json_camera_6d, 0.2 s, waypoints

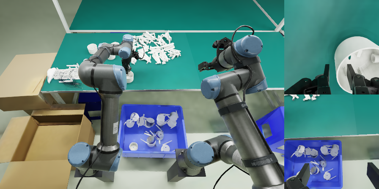R 353 -128 821, -2 11 99, 100 2 2, 88. L -138 -193 1320, -12 68 73, 50 67 -54, 30. Camera 1726, 1 -57 -82
{"right": {"position": [0.353, -0.128, 0.821], "rotation": [0.017, -0.994, 0.106, 1.000, 0.019, 0.016], "gripper": 0.088}, "left": {"position": [-0.138, -0.193, 1.320], "rotation": [0.855, -0.299, 0.424, 0.504, 0.673, -0.542], "gripper": 0.030}}

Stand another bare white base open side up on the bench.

{"right": {"position": [0.353, -0.128, 0.821], "rotation": [0.017, -0.994, 0.106, 1.000, 0.019, 0.016], "gripper": 0.088}, "left": {"position": [-0.135, -0.207, 1.302], "rotation": [0.855, -0.298, 0.424, 0.504, 0.671, -0.544], "gripper": 0.030}}
